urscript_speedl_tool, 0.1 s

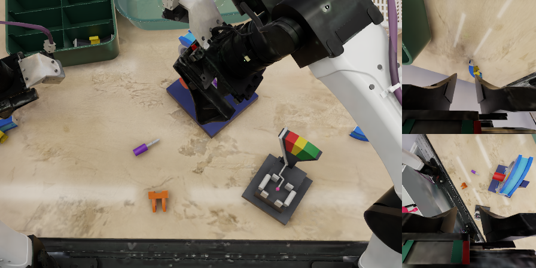R 10 554 247, -59 81 2, 47 32 82, 62. L -407 768 340, 1 100 8, 40 7 -92, 47. Camera 848, -1 94 33, 100 1 0

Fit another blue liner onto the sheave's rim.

speedl(in_tool([0.000, 0.000, 0.000, 0.00, 0.00, 0.00]), a=5) # right
rq_move(72) # right
speedl(in_tool([-0.011, -0.012, 0.009, -0.01, 0.01, -0.05]), a=5) # left
rq_move(114) # left
